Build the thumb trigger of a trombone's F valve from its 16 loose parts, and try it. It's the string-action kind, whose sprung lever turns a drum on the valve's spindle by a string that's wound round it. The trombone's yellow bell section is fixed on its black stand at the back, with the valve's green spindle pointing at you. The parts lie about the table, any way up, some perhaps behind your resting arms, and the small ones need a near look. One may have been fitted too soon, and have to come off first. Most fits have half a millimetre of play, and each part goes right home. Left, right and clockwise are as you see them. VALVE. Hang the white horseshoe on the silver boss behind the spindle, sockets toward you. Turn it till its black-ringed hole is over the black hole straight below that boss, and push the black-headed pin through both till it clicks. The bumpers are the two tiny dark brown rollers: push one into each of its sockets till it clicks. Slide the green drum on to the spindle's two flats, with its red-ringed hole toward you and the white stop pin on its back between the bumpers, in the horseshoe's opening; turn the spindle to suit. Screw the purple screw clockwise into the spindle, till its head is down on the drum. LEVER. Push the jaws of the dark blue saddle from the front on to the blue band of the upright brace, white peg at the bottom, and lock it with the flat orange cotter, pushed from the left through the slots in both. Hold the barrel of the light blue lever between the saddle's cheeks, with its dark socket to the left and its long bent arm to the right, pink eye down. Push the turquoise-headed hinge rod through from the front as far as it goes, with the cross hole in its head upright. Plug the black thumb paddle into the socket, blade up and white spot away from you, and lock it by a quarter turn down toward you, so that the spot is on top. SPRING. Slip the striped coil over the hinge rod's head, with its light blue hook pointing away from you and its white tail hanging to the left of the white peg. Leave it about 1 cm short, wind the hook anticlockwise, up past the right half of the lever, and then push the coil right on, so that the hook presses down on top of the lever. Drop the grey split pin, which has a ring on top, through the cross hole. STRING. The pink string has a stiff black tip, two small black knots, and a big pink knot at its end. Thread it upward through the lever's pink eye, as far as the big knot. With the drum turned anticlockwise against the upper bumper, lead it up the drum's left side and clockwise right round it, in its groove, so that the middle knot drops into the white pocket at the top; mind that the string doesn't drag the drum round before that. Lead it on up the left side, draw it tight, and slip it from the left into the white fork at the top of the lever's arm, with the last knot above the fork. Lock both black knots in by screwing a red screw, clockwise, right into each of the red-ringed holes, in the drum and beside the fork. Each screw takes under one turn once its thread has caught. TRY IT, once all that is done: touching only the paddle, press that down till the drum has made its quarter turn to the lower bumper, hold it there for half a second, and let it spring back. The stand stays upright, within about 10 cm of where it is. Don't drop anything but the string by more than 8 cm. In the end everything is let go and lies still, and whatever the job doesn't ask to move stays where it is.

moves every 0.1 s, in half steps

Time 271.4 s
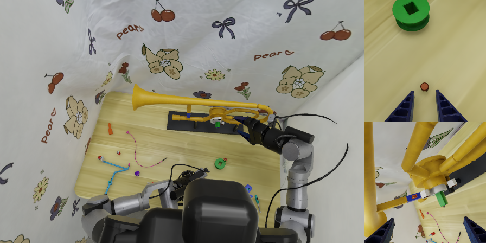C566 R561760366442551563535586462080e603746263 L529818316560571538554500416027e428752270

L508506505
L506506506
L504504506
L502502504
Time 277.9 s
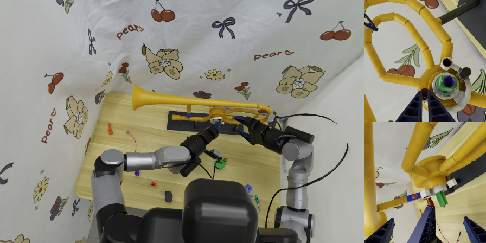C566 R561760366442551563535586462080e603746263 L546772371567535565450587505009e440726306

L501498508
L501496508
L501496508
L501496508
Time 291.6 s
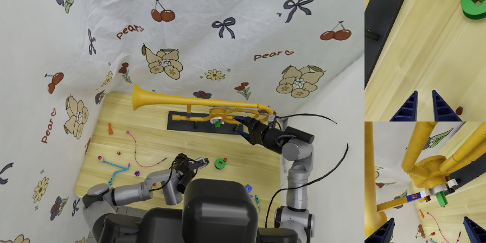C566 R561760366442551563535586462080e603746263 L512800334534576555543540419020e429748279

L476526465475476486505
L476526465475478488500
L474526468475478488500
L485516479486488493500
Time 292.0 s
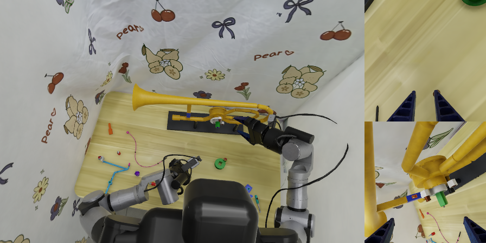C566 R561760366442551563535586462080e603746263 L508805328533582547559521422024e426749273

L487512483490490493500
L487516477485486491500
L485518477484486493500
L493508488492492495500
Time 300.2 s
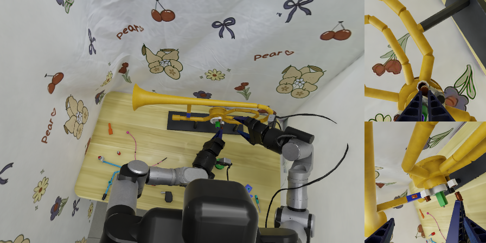C566 R561760366442551563535586462080e603746263 L550784368550525583451587503009e459739300

L502498504
hold
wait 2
L500500506
L503498510500498500492
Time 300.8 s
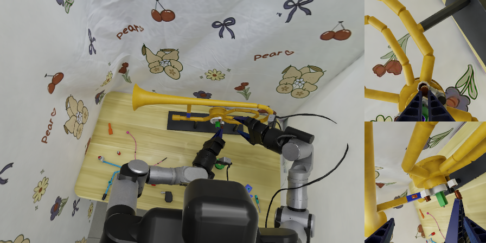C566 R561760366442551563535586462080e603746263 L551784369550525583450587504009e459739300

L503496512
L503496510
L501498508
L502498506
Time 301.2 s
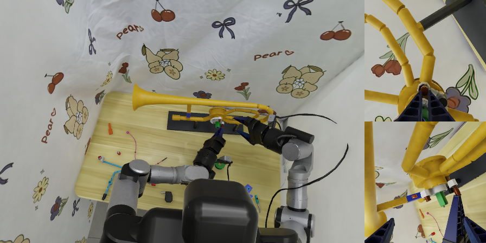C566 R561760366442551563535586462080e603746263 L551784371550525583450586503009e460739300

L500496506
L500496506
L501498508
L501498508
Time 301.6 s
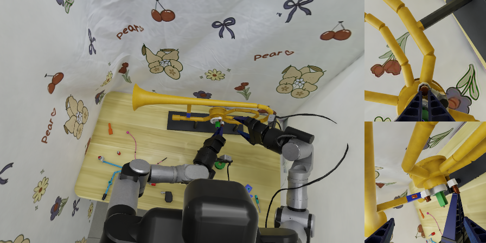C566 R561760366442551563535586462080e603746263 L551784372550525583450587503009e461738300

L500498504
L500498504
L500498504
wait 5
L500496502
L500494502
L500496502
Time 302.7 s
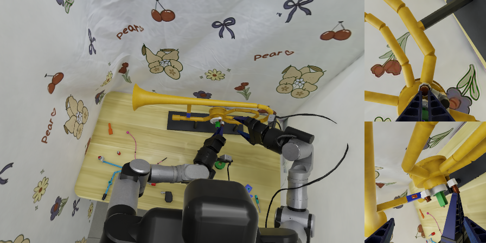C566 R561760366442551563535586462080e603746263 L551784372550525583450587503009e461738300

L502498502
L500500502
L500502502
L498500502
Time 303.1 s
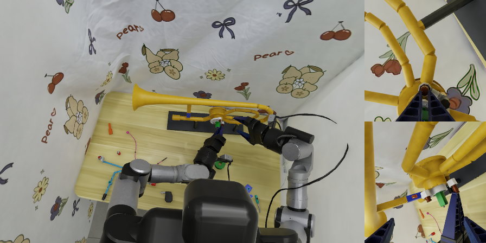C566 R561760366442551563535586462080e603746263 L551784372549525583450587503009e461738300

L496500502
L498500502
L502498500
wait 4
L500498502
hold
L500498504
L500500506
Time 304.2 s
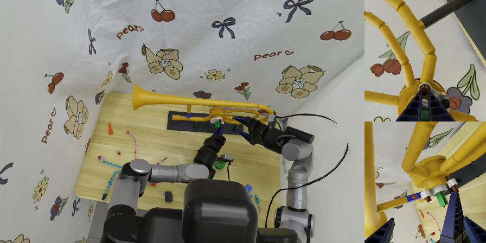C566 R561760366442551563535586462080e603746263 L551784372549525583450587503009e461738301

L500500506
L500500504
hold
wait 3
L500500504
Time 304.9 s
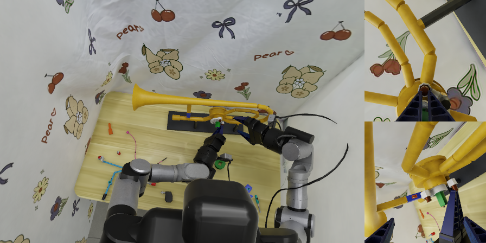C566 R561760366442551563535586462080e603746263 L551784373549525583450587503009e461738301

L500498504
L500498504
L500498504
hold
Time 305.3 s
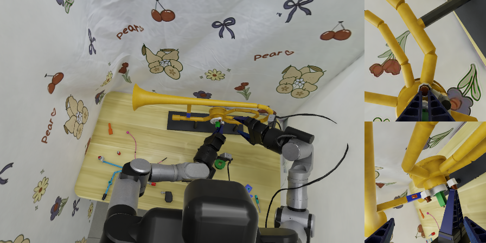C566 R561760366442551563535586462080e603746263 L551784374549525583450587503009e461738301

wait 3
L500500502500498500514
L498500502500498500511
L498500500500500500507
hold
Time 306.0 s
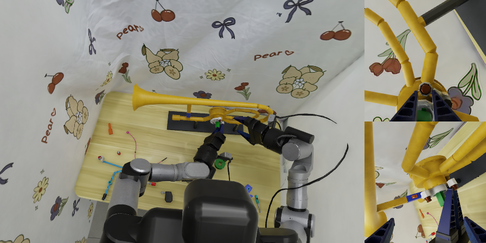C566 R561760366442551563535586462080e603746263 L551783374549525583450587503019e461738301

hold
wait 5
L500500494
L499500490
L497500490
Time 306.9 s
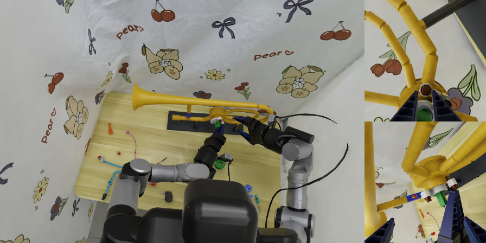C566 R561760366442551563535586462080e603746263 L552784372550525583451587503019e461738301

L496500492
L496500494
L498502496
L500502496
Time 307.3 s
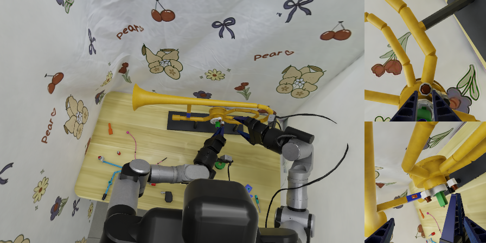C566 R561760366442551563535586462080e603746263 L551784371549525583451587503019e461738300

hold
hold
L500498502500498500481
L500498502500498500481
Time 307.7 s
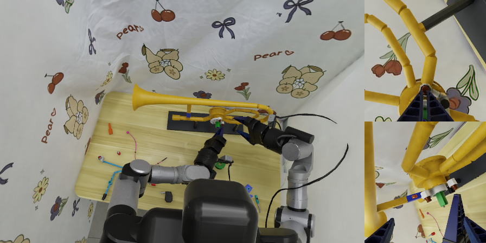C566 R561760366442551563535586462080e603746263 L552784371549525583450587503003e461739300

L498500502500500500493
L496500504
L500498502
hold
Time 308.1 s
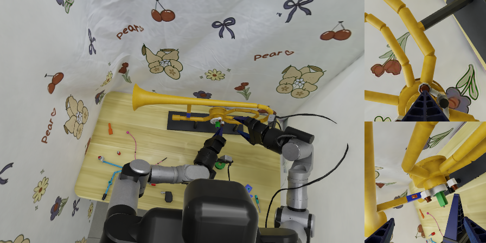C566 R561760366442551563535586462080e603746263 L551784371549525583450587503000e461738300

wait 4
L500500502
L500500504
L500500506
L500500506
L500500506
